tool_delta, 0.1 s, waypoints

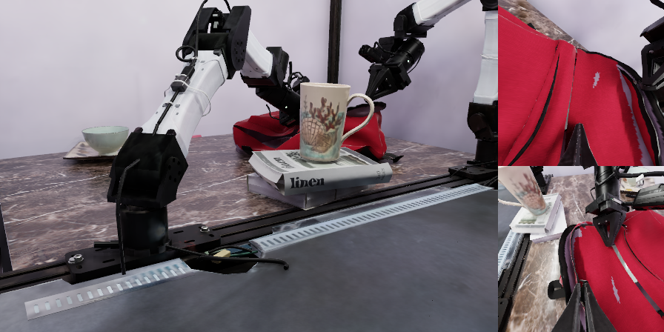R 308 111 1133, -67 63 -39, -47 4 88, 8. L 176 176 1141, 74 51 44, 67 -50 -54, 0. Camera 269, 0 25 97, 100 1 0

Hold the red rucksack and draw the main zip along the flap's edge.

R505498510498498496493 L491501509502498501500
